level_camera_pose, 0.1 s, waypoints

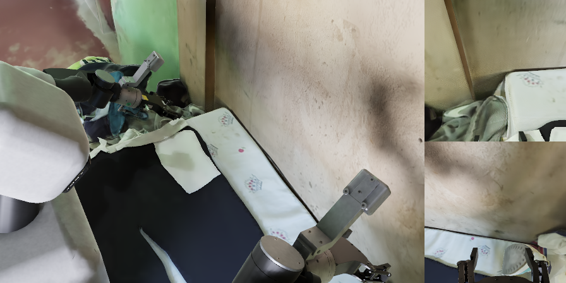R 238 669 412, 66 59 47, 58 0 -81, 70. L -123 1018 1136, 71 61 35, 44 1 -90, 61. Camera 1048, 0 72 70, 100 0 0
R559667353566559547558500419070 L469754534571561535544501410061

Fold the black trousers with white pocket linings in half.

L469757534570562535544500410060
